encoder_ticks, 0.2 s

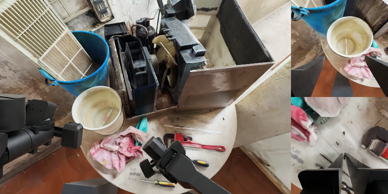R joints 54 99 61 -37 6 18, 221 -32 46, 23 14 -96, 57 -82 2, 4. L joints -3 67 84 -74 2 2, 264 287 294, 55 -5 -84, -9 -100 0, 85. Camera 158 24 728, 45 4 -89, 9 -100 0
2661,3173,2736,1630,2117,2255,4,2016,2809,3003,1208,2067,2073,85

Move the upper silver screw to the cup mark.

2618,3151,2716,1636,2114,2233,0,2016,2809,3003,1208,2067,2073,86
